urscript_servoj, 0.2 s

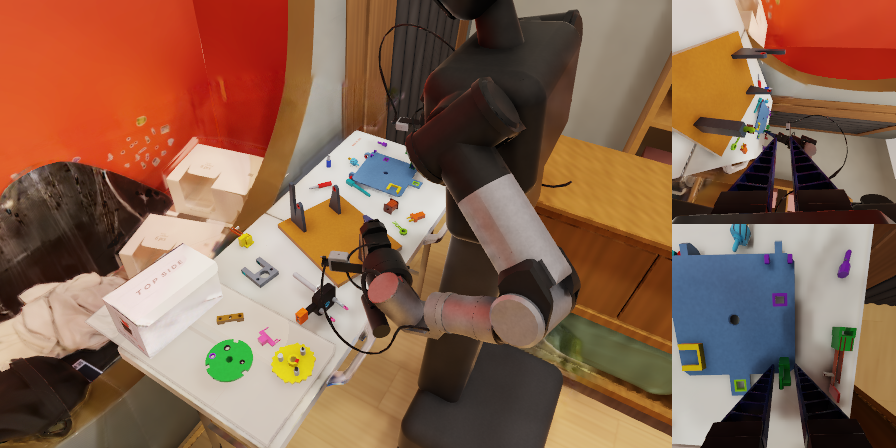R joints 8 -29 -8 -111 -32 79 -96, 277 -372 32, 33 3 -94, 10 -100 0, 30. L joints 43 28 -9 -117 130 44 120, 199 113 188, 70 -70 -14, 14 -5 99, 21. Camera -172 843 942, 38 -62 -68, -85 -53 0
servoj([0.1365, -0.5007, -0.1467, -1.9440, -0.5584, 1.3748, -1.6711]) # right
rq_move(181) # right
servoj([0.7587, 0.4869, -0.1511, -2.0485, 2.2626, 0.7620, 2.1010]) # left
rq_move(204) # left

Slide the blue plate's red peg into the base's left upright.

servoj([0.1274, -0.4976, -0.1411, -1.9235, -0.5546, 1.3639, -1.6751]) # right
rq_move(205) # left
